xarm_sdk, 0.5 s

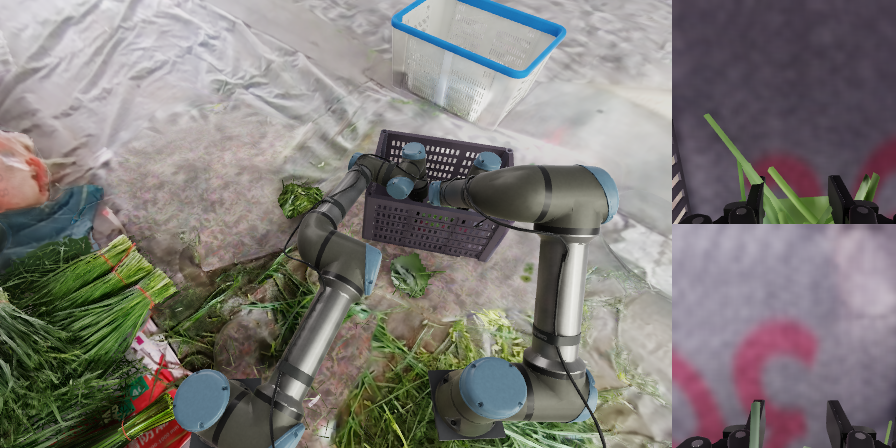R 639 -449 65, -6 7 -100, -96 26 8, 45. L 679 -316 56, -13 -18 -97, 96 -26 -8, 45. Camera -144 24 1237, 56 -1 -83, -4 -100 -1
right.set_servo_cartesian([639.4, -448.7, 64.6, 175.3, 3.1, -105.7])
right.set_gripper_position(433)
left.set_servo_cartesian([679.4, -315.8, 55.8, -175.1, 12.2, 76.1])
left.set_gripper_position(437)

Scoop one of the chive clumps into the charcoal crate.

right.set_servo_cartesian([639.0, -450.4, 58.6, 175.3, 3.2, -105.7])
right.set_gripper_position(431)
left.set_servo_cartesian([678.1, -317.1, 49.1, -174.4, 11.8, 76.2])
left.set_gripper_position(431)
